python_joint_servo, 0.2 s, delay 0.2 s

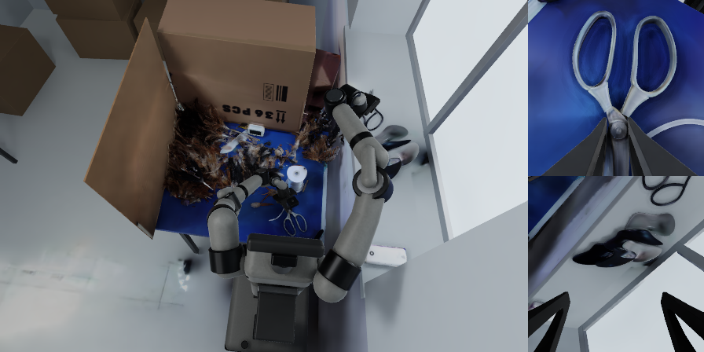R joints -112 22 -92 -59 16 68 -82, 512 -263 520, 12 -38 -92, 70 -63 35, 89. L joints -30 6 -49 -49 -28 -36 -79, 351 -53 19, -52 -31 -80, -52 86 0, 20. Camera -194 48 1392, 46 2 -89, 7 -100 1
right.servo_j([-1.955, 0.385, -1.611, -1.034, 0.277, 1.195, -1.423])
right.gripper.move(0.089)
left.servo_j([-0.531, 0.100, -0.863, -0.855, -0.491, -0.635, -1.376])
left.gripper.move(0.020)

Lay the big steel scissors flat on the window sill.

left.servo_j([-0.556, 0.152, -0.921, -0.948, -0.424, -0.574, -1.384])
left.gripper.move(0.000)
